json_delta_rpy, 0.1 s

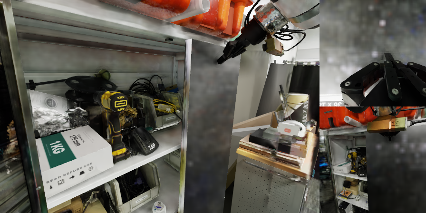R 623 -74 651, 76 19 -62, -24 97 0, 2. Camera 167 442 603, 86 -46 -21, -47 -88 1

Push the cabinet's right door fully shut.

{}
